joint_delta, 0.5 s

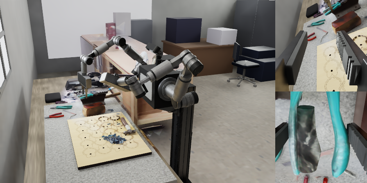R joints 41 103 -81 -66 -6 -65 3, 549 -348 134, 3 -12 -99, -25 96 -12, 53. L joints -84 59 100 -108 -43 -71 -38, 490 200 388, 16 -92 -35, -88 2 -47, 27. Torso joints 648. Base. Head 0 51. Camera 791 1516 835, -32 -88 -34, -94 34 0

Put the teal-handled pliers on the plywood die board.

R477530591548434478395459 L500500500500500500500499 B500500500 E500499
